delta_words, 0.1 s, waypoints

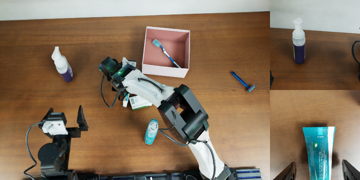R -28 891 367, 6 94 33, 99 -2 -12, 54. L -230 736 213, -3 14 99, 99 -9 4, 98. Camera 910, 0 93 36, 100 0 0

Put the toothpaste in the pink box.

R left 1 near 1 tipaway 0 close 42 L right 0
